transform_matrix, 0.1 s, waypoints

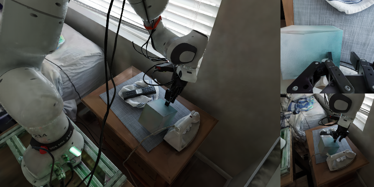R 468 -166 114, -35 2 -94, 94 -5 -35, 42. Camera -24 -414 792, 49 44 -76, 67 -75 0
matrix: 0.053 0.936 -0.348 0.468 0.999 -0.049 0.022 -0.166 0.004 -0.349 -0.937 0.114; gripper: 0.042

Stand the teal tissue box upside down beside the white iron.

matrix: 0.072 0.923 -0.377 0.476 0.997 -0.064 0.035 -0.167 0.008 -0.378 -0.926 0.098
